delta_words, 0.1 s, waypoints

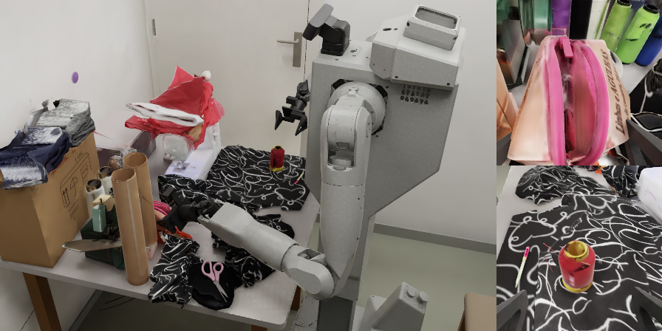R 157 1185 1991, -41 42 -81, -89 -1 45, 89. L -283 1228 1494, -77 44 47, 44 -17 88, 75. Camera 1323, 0 56 83, 100 0 0

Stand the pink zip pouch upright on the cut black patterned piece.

R right 0 tipaway 0 open 1 L right 4 up 15 near 2 cw 1 close 40
